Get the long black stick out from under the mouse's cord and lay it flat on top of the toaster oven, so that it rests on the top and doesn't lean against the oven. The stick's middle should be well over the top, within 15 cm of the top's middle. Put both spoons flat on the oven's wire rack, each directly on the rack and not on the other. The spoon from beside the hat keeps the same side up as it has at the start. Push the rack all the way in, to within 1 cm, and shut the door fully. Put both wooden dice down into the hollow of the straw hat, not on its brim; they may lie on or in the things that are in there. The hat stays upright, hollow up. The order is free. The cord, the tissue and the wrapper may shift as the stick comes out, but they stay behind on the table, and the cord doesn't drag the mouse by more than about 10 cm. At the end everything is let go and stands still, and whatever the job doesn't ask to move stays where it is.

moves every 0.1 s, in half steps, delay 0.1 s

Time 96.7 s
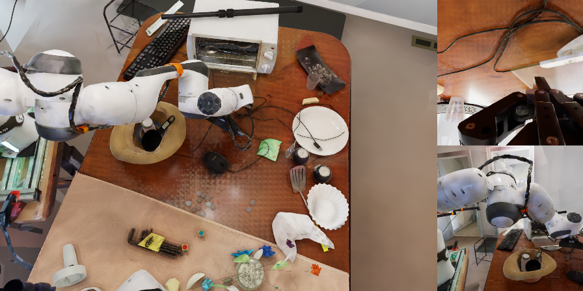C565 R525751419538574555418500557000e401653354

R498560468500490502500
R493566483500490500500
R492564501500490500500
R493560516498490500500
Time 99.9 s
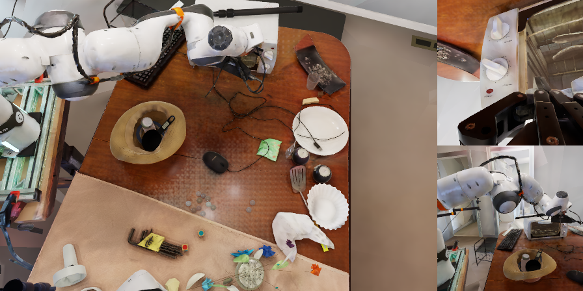C565 R532723461538572557416502554000e403648382

R494516509495496507500
R493516503497496507500
R493516505497496507500
R492516512497496507500
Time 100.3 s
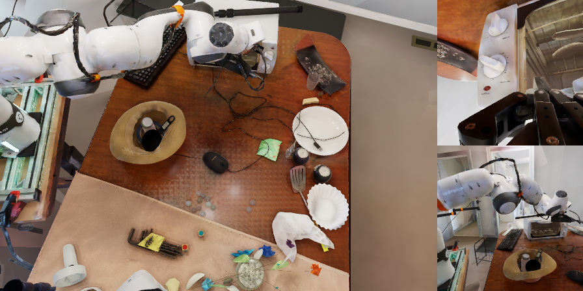C565 R533723463538573557416502554000e402649384

R491516518497496507500
R489516518497496507500
R487516519497496507500
R485516519499496506500
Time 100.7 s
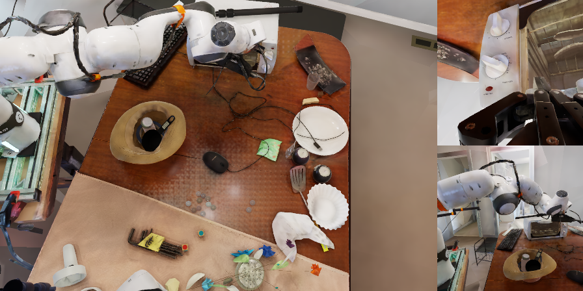C565 R534723463538573556416502554000e402650385

R485516519499496506500
R483514519499496506500
R483514519499496506500
R481514520499496506500
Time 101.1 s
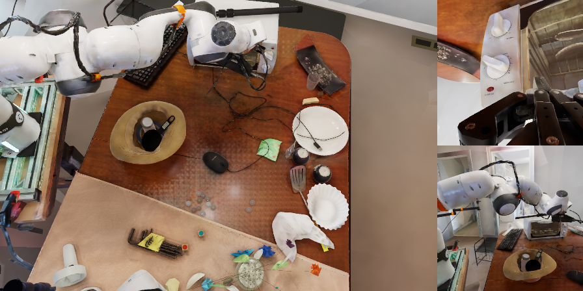C565 R534723463538574556416502554000e402651386

R481514520499496504500
R481514520499496504500
R478514490499496504500
R472514460499496504500
R467514431499496504500
R466514425499494506500
R459512402497492507500
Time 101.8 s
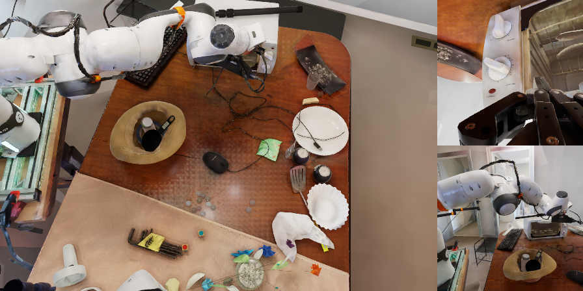C565 R534723462539573557417501556000e403650385

R453510393495490505500
R446508386494490503500
R445508404494490503500
R440510406494490503500
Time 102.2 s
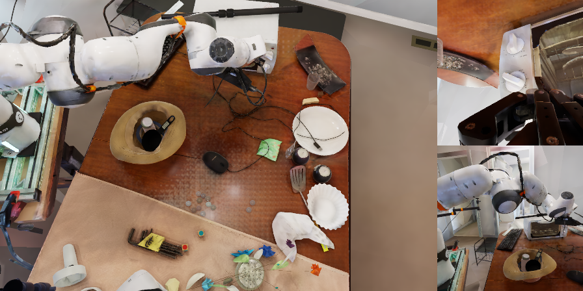C565 R533724448539573557417500556000e403645374

R435510404494490503500
R432510397494490503500
R436510410494490503500
R433508405494490503500
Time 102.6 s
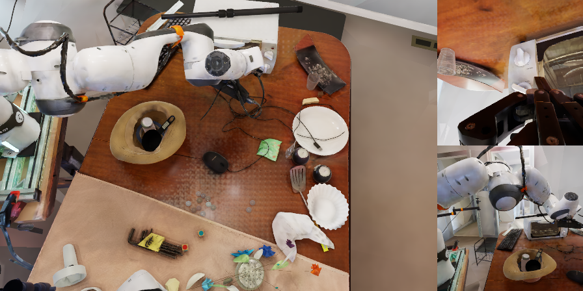C565 R530724437539573557417500556000e401641364

R433508403494490503500
R430508397494490503500
R435508413494490503500
R434506411494490503500
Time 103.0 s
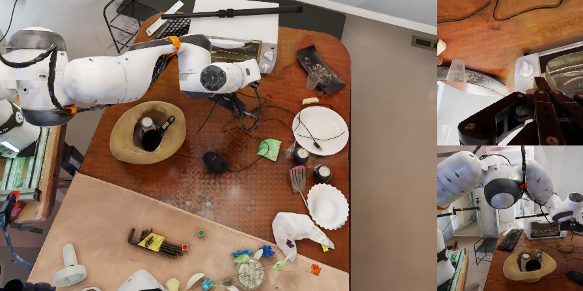C565 R527725424538573557417499556000e399637355

R432506409494490503500
R431506401496490501500
R435506415496490501500
R432506411496490503500
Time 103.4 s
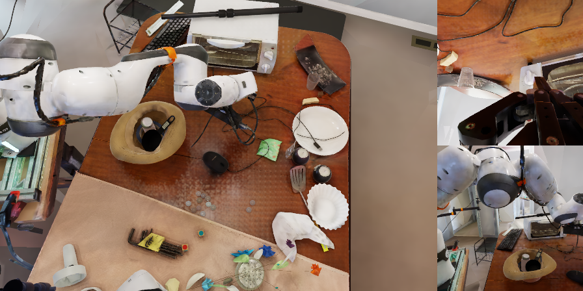C565 R524725413538573557417500556000e396634347

R432506411494490503500
R429506405494490503500
R432504421494490503500
R430504418496488503500
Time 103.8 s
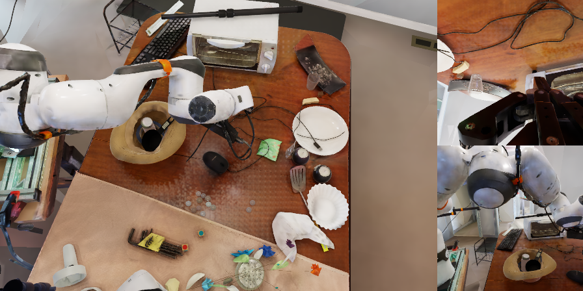C565 R521726402539573556418500557000e392633340

R427504416497488505500
R423506407497488505500
R428504422497488505500
R426504420497488505500
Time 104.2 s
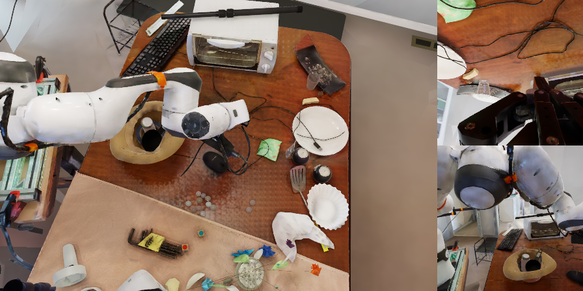C565 R518726388540573556418501558000e388632333

R426504420497486505500
R423504413497486505500
R427502428497486505500
R427502424497488505500
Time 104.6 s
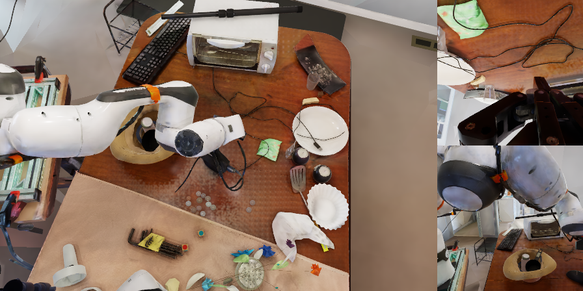C565 R514727376540573556418501557000e383631327

R426502422497488505500
R425502414497488505500
R428502430497486507500
R427502428497486505500
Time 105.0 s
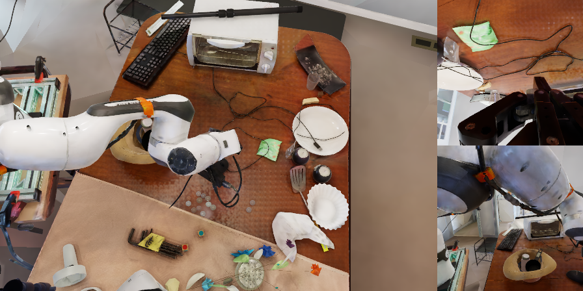C565 R511727364540573555418501558000e379631322

R427502426497486505500
R426500418497488505500
R430500432499488504500
R431500427497486505500
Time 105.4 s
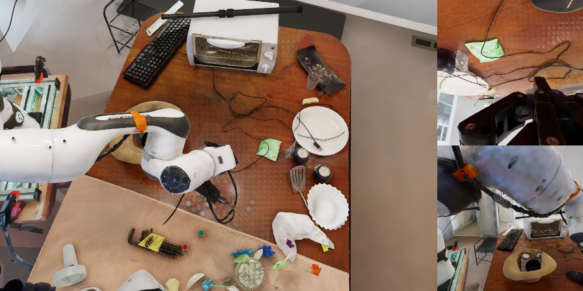C565 R507728353540573555418501557000e375630317

R431502425497484505500e461476479
R432504417495482505500
R438504430495484505500
R437510422489480506514
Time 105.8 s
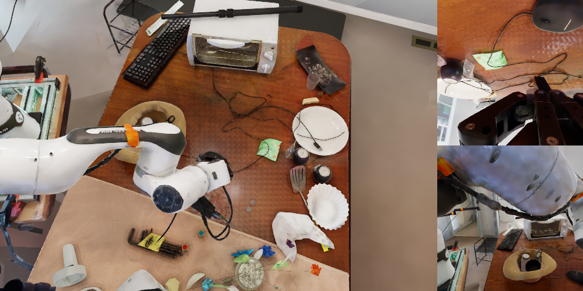C565 R503728342539574556417501556000e371630314

R434514419485476507505
R432518409481472506500
R437516422483474507495
R434522419477466508506
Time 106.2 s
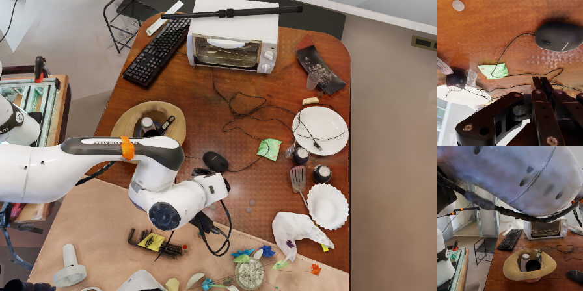C565 R500729331536576554414504551005e369630313

R431528415471460509506
R438526430473464509505
R443530435469460510506
R446534441465456511506
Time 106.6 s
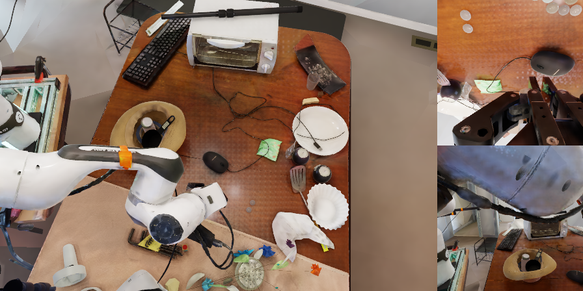C565 R496731321528582550409508540012e370631313

R446538439461450511510
R445538437459448512505
R443536433457448512509
R442536429457448512505
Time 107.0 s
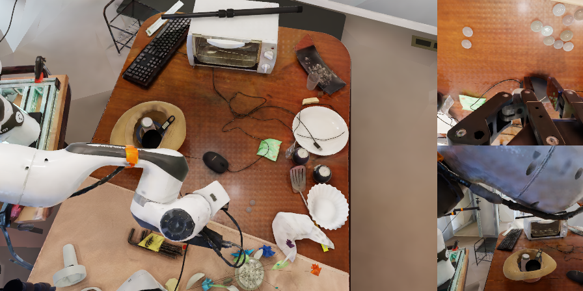C565 R494735315519590540403512520023e373631316

R440536428458448514511
R437534426458448514506
R438532428460452514511
R439526434464456515506
